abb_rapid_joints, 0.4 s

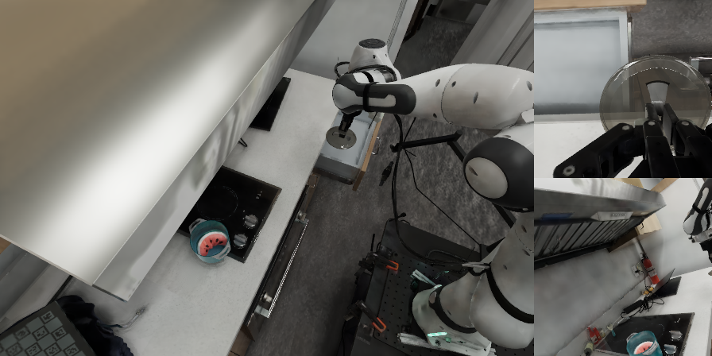R joints -16 17 -27 -108 9 123 -45, 466 -406 311, 0 0 -100, 2 100 0, 12. Camera 410 357 1065, 24 -51 -83, -90 -43 0
MoveAbsJ [-16.2,16.8,-26.8,-107.9,8.7,122.9,-45.3], vmax, fine, tool0;
g_MoveTo 11.5;

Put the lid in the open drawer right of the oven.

MoveAbsJ [-22.2,24.9,-26.4,-99.0,12.5,121.0,-53.0], vmax, fine, tool0;
g_MoveTo 0.0;
